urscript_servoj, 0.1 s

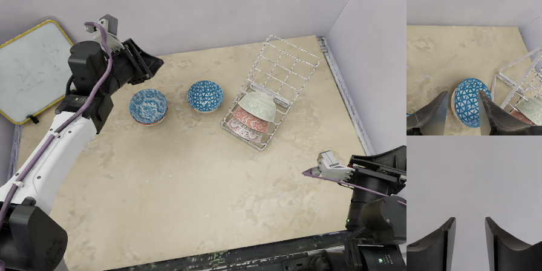R joints -10 29 15 8 25 -106, 234 -451 234, 81 -58 -10, 26 20 94, 31. L joints -16 123 104 2 19 -32, 581 59 212, 77 -57 -29, -33 -74 59, 31. Camera 143 -16 738, 36 -4 -93, -15 -99 -1
servoj([-0.1819, 0.5057, 0.2692, 0.1386, 0.4333, -1.8436]) # right
rq_move(163) # right
servoj([-0.2864, 2.1458, 1.8100, 0.0359, 0.3277, -0.5527]) # left
rq_move(164) # left

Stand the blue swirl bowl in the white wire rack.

rq_move(160) # right
servoj([-0.2002, 2.2315, 2.0056, -0.2799, 0.4821, -0.2132]) # left
rq_move(162) # left
